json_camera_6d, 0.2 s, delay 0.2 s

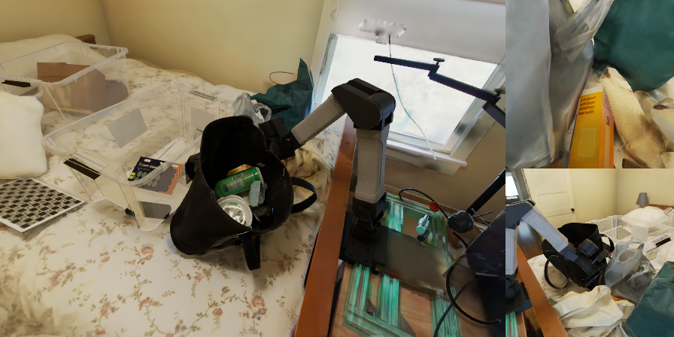R 100 -42 989, -2 -6 100, 96 -28 0, 69. Camera 677, 6 -77 -63
{"arm": {"position": [0.100, -0.042, 0.989], "rotation": [-0.283, -0.957, -0.069, 0.959, -0.284, 0.003], "gripper": 0.069}}

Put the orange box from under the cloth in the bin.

{"arm": {"position": [0.102, -0.032, 1.000], "rotation": [-0.290, -0.955, -0.065, 0.957, -0.291, 0.010], "gripper": 0.068}}
